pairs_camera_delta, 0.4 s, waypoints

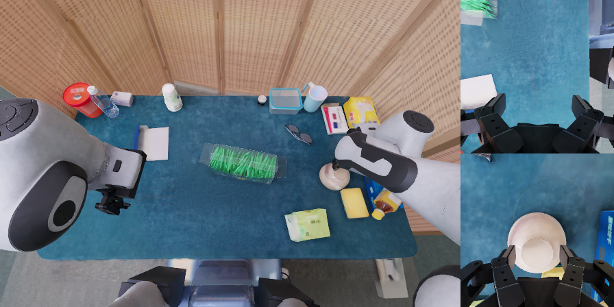R 428 51 777, -1 38 92, 100 0 1, 57. L -254 86 531, -1 38 92, -12 92 -38, 85. Camera 829, 1 -37 -93

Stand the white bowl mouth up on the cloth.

R: position x=-1 y=+7 z=-6 rotation rx=+0.6 ry=+0.2 rz=+0.0 grip=-1
